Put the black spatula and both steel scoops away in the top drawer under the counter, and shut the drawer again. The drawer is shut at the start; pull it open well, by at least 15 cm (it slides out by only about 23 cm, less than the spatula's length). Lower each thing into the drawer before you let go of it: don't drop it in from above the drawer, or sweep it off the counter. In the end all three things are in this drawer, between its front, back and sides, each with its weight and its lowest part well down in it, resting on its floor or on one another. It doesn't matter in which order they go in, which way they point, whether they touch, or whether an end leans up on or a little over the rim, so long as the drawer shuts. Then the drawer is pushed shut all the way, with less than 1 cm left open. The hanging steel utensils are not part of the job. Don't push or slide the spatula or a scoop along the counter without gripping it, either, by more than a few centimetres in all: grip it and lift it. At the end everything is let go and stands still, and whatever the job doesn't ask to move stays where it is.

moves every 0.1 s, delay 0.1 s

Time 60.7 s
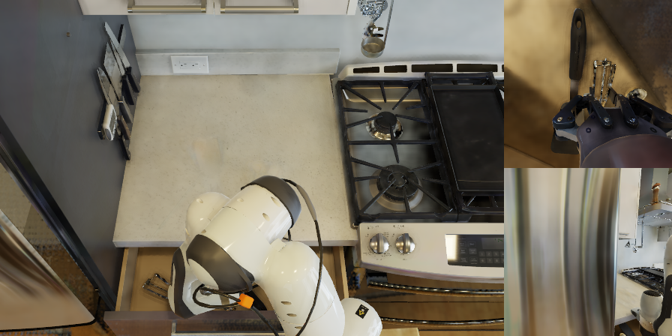C556 R477854373501600502431502428041e498688339

R501506502
R501505502
R501503501
hold
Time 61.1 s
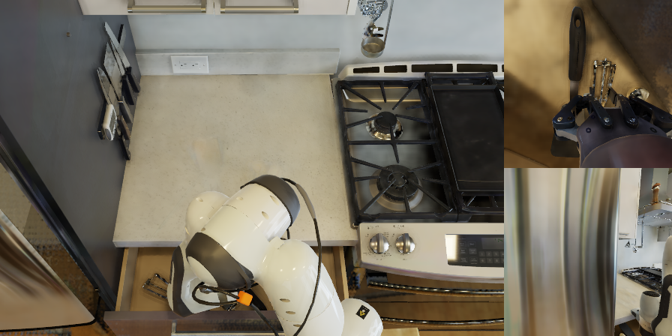C556 R477855374501600501430501429041e498689340

hold
hold
hold
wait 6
R500498500500500500520
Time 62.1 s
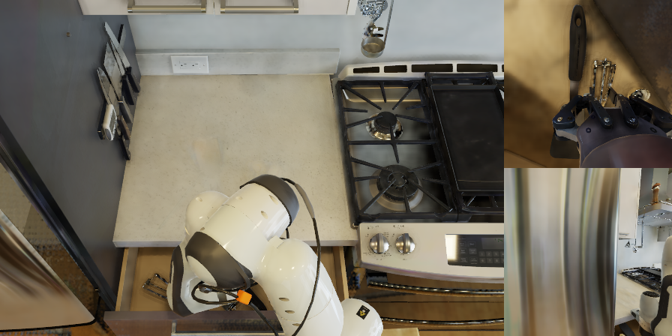C556 R477856374501600501430501428041e498689340

R500498500500500500520
R500498500500500500519
R500498500500500500512
R500488499
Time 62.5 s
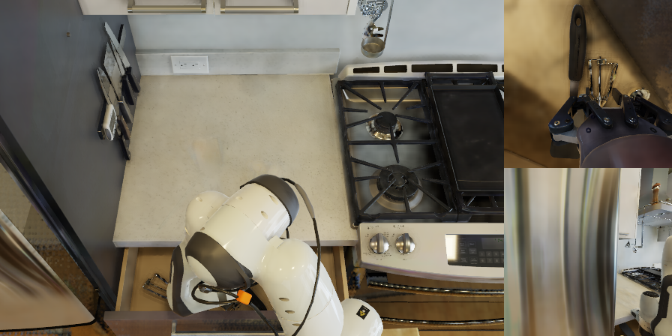C556 R477856374501600501430501428059e498689340

R501478498
R502463495
R502450490
R500444486
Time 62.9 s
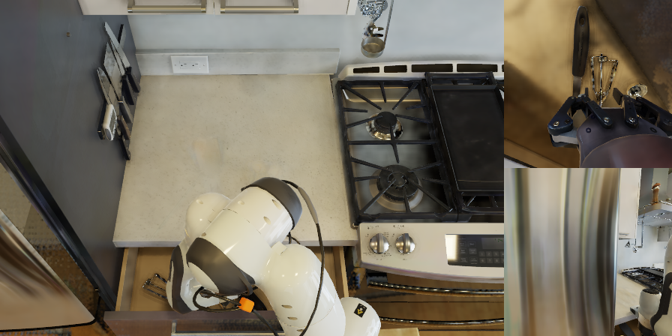C556 R477850376501600503431503428061e500685335

R500442483
R499448480498502500500
R499454479498504500500
R498462479499506499500
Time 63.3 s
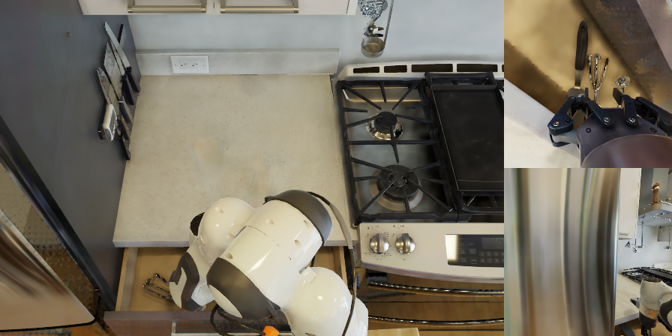C556 R475835375501600503432503427061e510675323

R496467481501509498500
R492466480502511496500
R488464479504514495500
R485460479505515495500
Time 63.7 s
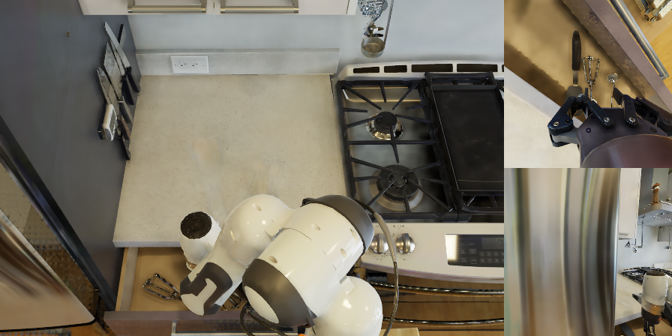C556 R472825370503600505427506432061e524670319

R482458481506516495500
R484462485506514495500
R487467490506513495500
R494479496505509495500
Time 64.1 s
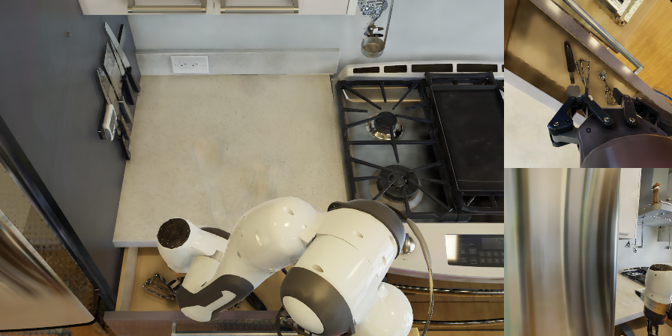C556 R466814363507599508419510442061e535668316

R500488501504506496500
R503495504503504496500
R505498505502503496500
R504499505502502496500
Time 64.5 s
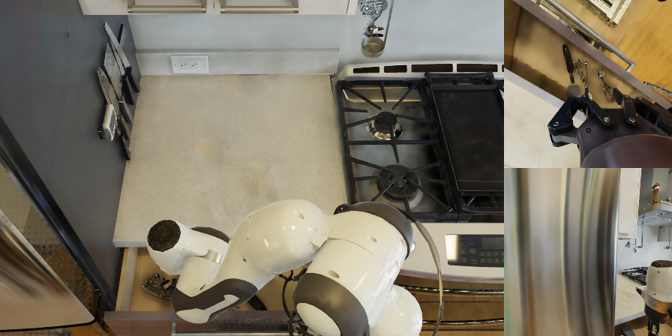C556 R464810361508599509416512447061e538668314

R504499505502502497500
R502499504502501497500
R501500503
hold
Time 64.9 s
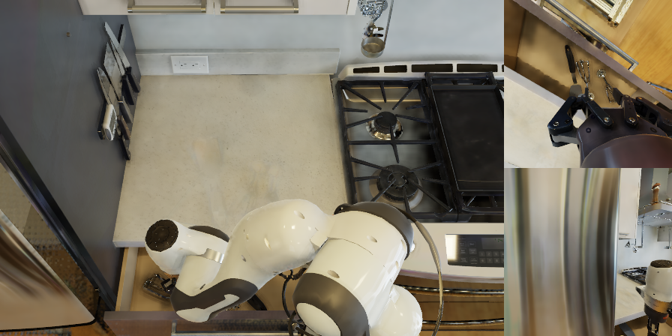C556 R465809362511599511416515448061e538668314

hold
hold
R500502500
R500502500
hold
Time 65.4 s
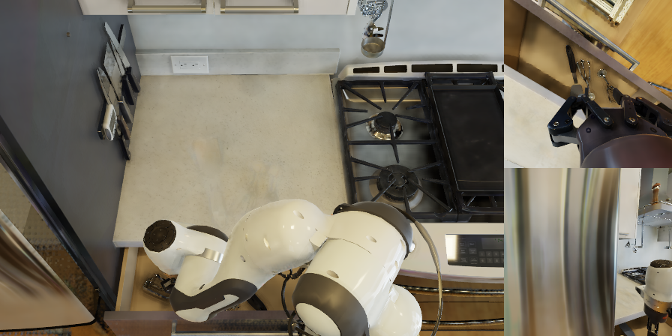C556 R466809363512599511416516448061e538668314

hold
hold
hold
hold
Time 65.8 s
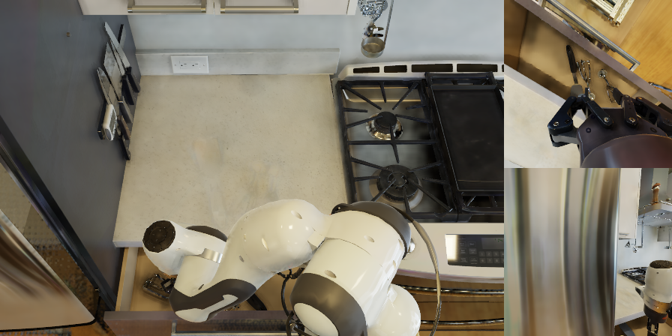C556 R466809363512599511416516448061e537668314

hold
R499501489504504501500
R498501479508508501500
R498503463513513502500
R500503452515517503500
R502503445517520504500
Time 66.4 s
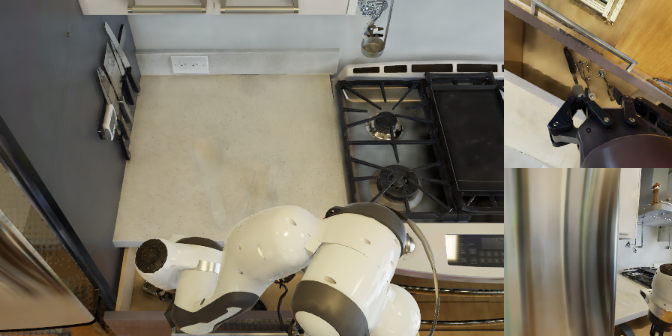C556 R464810357514597520412521457061e536668313

R504501444518521504500
R505503446520523504500
R505506449522524504500
R504522456521522504500
